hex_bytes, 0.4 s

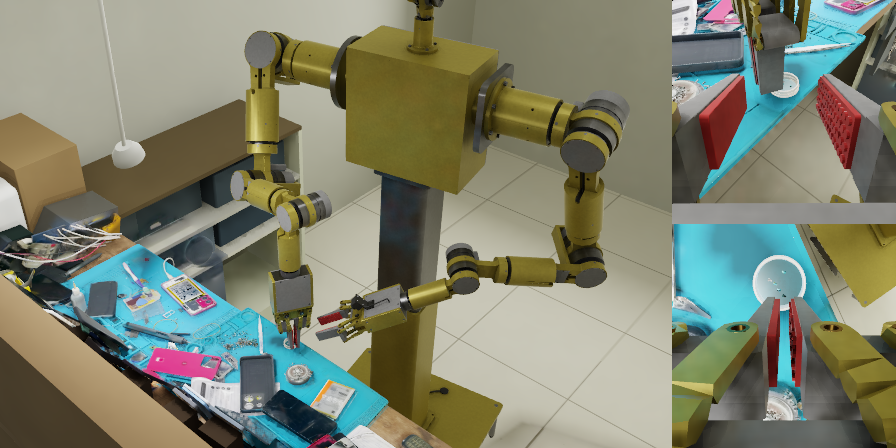R -99 1251 1345, 1 100 -1, 95 0 32, 6. L -29 1218 1354, -90 42 5, 6 1 100, 44. Base. Camera 1283, 0 56 83, 100 0 0

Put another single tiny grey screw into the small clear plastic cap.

81B7E67F77F580F7CDD8680080080080080080073A800800800
